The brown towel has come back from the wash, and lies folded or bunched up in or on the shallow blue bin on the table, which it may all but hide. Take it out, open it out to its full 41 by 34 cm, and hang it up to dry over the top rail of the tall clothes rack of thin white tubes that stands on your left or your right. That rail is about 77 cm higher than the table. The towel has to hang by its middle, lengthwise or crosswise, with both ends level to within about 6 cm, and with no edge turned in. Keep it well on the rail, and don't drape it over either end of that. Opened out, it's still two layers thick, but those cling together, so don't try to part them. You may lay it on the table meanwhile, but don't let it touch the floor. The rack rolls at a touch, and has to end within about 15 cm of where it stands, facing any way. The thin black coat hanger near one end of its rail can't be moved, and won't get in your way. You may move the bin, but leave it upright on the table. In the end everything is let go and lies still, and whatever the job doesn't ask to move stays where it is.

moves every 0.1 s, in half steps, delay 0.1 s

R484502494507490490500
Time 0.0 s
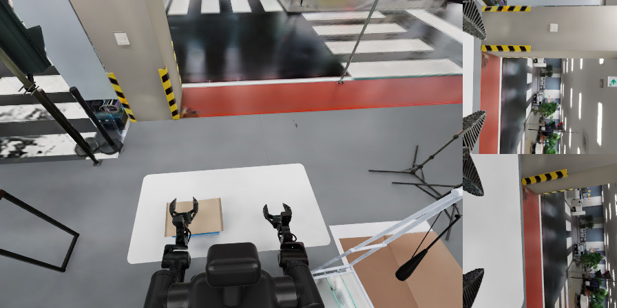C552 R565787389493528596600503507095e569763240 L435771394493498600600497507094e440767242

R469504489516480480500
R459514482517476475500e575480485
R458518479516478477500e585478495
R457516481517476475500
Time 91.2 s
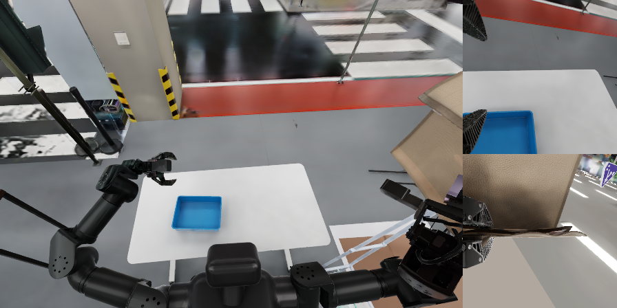C552 R637571322552451570441420488009e634683273 L439712395547575546504550414092e378686288

R512464421
R509476448
R509478448504502498492
R506476444
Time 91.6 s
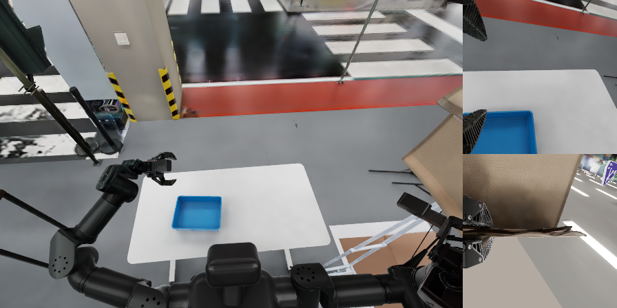C552 R639566312551450570439421488009e634680268 L439712395547575546504550414092e378686288

R508466423502500497492
R505476446
R510478446
R506474441
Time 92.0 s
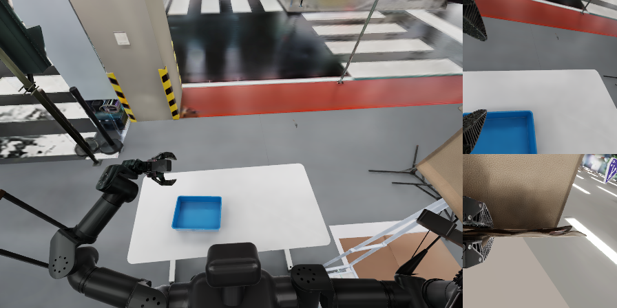C552 R640562301550449570438422488009e633676261 L439712395547575546504550414092e378686288

R509466422504502498492
R507478447
R509480451
R509476443499500497492
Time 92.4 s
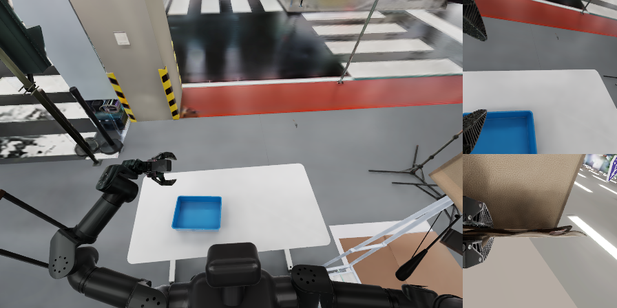C552 R642557290550448569437423487009e631672253 L439712395547575546504550414092e378686288

R513470424
R520470427501500498492
R527470431
R526478443503500499492e485480473
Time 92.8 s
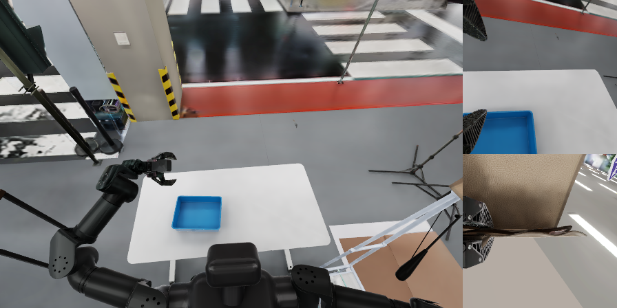C552 R645551276548446569436425487009e628668245 L439712395547575546504550414092e378686288

R537482452e486482478
R550482459501500498492
R541488467
R546492478
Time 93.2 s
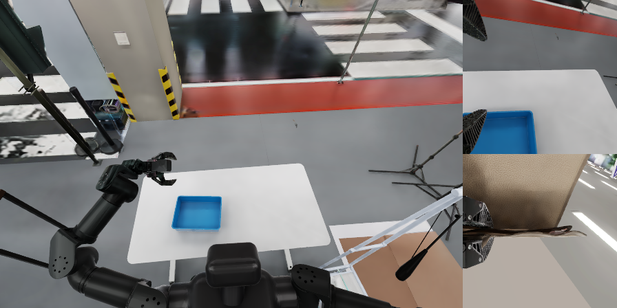C552 R653548268548445568435425486009e625664240 L439712395547575546504550414092e378686288

R559494487
R564498487
R564502495
R568502500
